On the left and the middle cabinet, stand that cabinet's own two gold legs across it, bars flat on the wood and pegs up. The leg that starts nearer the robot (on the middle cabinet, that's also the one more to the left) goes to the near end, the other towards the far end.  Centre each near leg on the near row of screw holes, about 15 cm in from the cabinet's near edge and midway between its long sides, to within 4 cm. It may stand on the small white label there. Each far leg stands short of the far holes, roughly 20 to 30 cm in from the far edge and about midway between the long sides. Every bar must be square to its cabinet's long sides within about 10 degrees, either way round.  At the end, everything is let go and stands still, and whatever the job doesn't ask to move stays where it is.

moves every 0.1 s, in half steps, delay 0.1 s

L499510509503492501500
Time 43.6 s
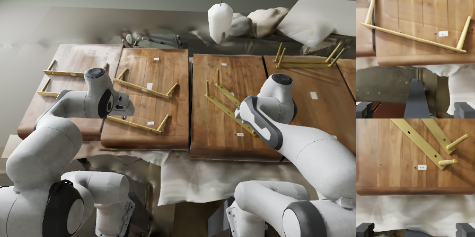C557 R582705376498600500600502494078e577619261 L422706383499600500600501494078e417619269

L500520515503482503500
L500538526504474505493
L500544532506468504493
L500546537508466503495
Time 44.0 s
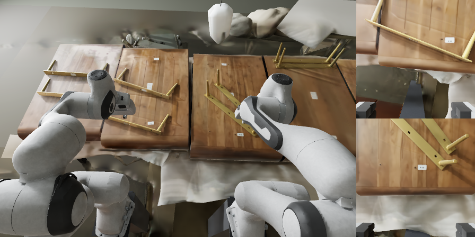C557 R582705376498600500600502494078e577619261 L422711387497600502600503509070e418618273

L499544535506466504500
L499544535506466504493
L499544535507464506500
L497544536507464506494
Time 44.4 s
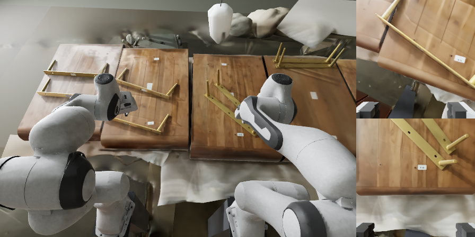C557 R582705376498600500600502494078e577619261 L421721394493600506593504538062e422614287

L499542535507466506500
L500542537507466506494
L499544535507466506500
L499544535509466505494
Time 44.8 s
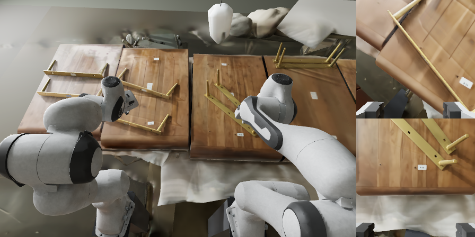C557 R582705376498600500600502494078e577619261 L421729400488599508582505558055e423613298

L497544536508466503500
L497544536506466504494
L500544537507466506500
L500544539507466506494
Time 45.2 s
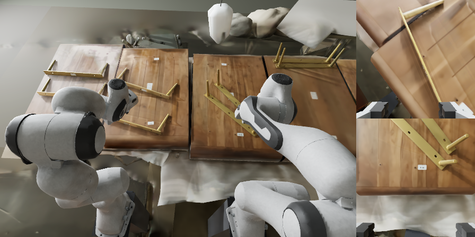C557 R582705376498600500600502494078e577619261 L421739408483598509562503579046e421614314

L499546535507466506500
L497548531506470504500
L500544526505478502500
L501538519503484501500
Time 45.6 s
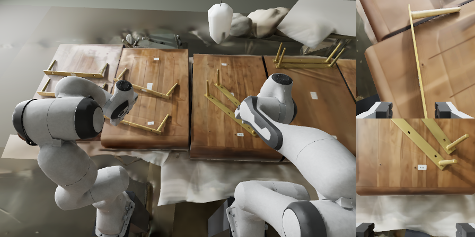C557 R582705376498600500600502494078e577619261 L420747413478597509545502589040e417617326

L498528516503488503500
L500518511503494503500
L501516508501496502500
L500516506500496500500
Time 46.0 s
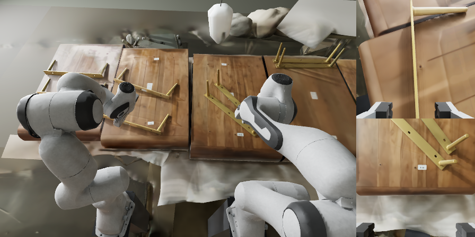C557 R582705376498600500600502494078e577619261 L420752415476597509538501593040e415620333

L499518509500496500500
L500516506503496501500
L500514506503496501500
L500514506501496502500
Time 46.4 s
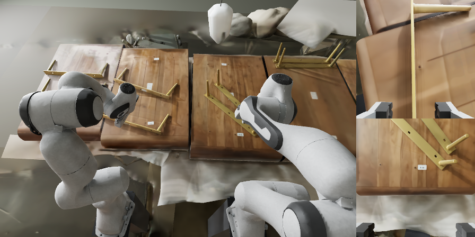C557 R582705376498600500600502494078e577619261 L420755416476597509535500594040e414621336

L500514506
L500508504
hold
hold
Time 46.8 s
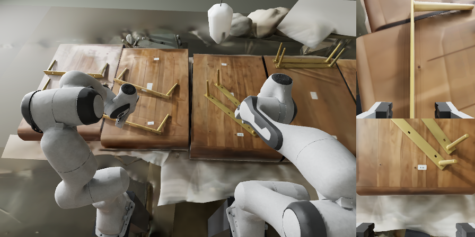C557 R582705376498600500600502494078e577619261 L420757417475597508534500594040e414622339

hold
L496520501502498499500
L492542501
L494554500
L496546501
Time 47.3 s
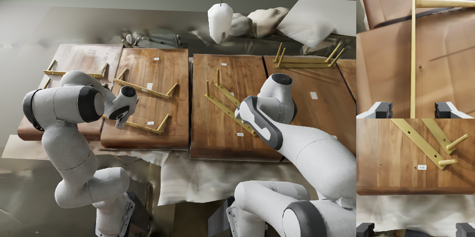C557 R582705376498600500600502494078e577619261 L419764417476597508533500594040e413625343

L499530503
L498524501
L498520501
L499514503
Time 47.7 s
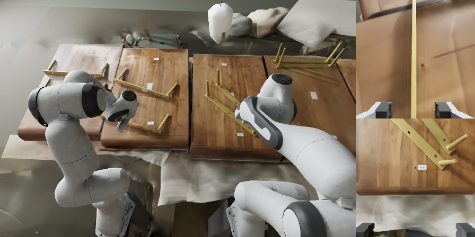C557 R582705376498600500600502494078e577619261 L419769417476597509533500594040e412628348

L501514502
L501516502
L501518502
L501516502
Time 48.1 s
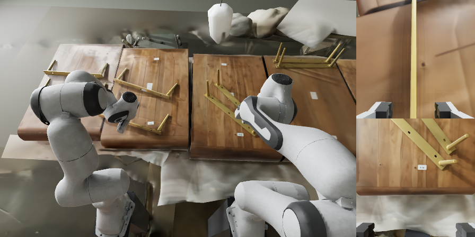C557 R582705376498600500600502494078e577619261 L419772417475597509533500594040e412630350

L501512502
L501506502499498498460
L499502503499498498460
L500500500499500498474
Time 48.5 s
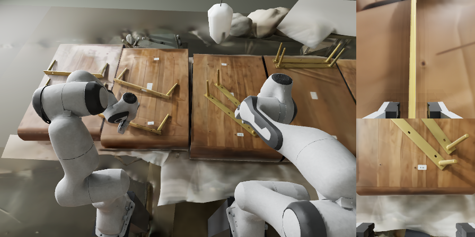C557 R582705376498600500600502494078e577619261 L419773417476597509532500595015e412631352

L503500501500500500495
L501500502500500500495
L501500502500500500495
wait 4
L501472502
L501442502
L520414507500494500495
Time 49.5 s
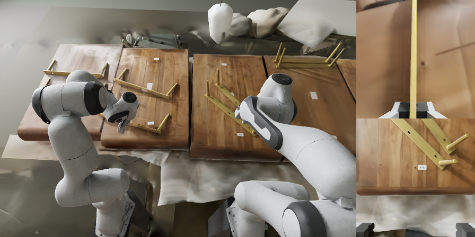C557 R582705376498600500600502494078e577619261 L419770417476597508532500595005e413629349

L538408513501488502495
L559452524500484500495
L565492528500482500495
L562514531500480500495
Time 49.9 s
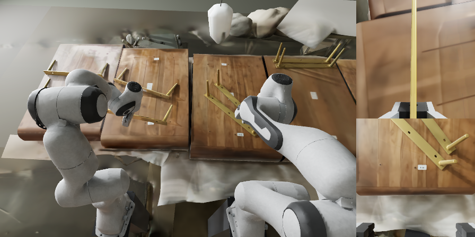C557 R582705376498600500600502494078e577619261 L430759421476597505521500598005e416625343

L538504524501486502495
L538500524501488504495
L536512520501486502495
L546524523500486500495
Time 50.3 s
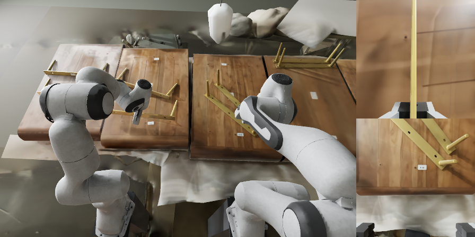C557 R582705376498600500600502494078e577619261 L438762425475597502512501599005e419629349

L539518523502488499495
L517508517503492503495
L504508511
L505514507501498502495
